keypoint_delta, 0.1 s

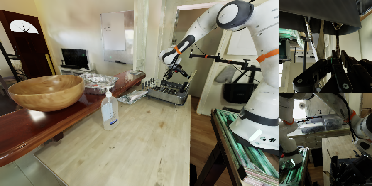R 468 250 896, 82 54 -22, 25 1 97, 14. Camera 464, 2 43 90, 100 -4 0

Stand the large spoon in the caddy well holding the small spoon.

R499508499504502515497501489
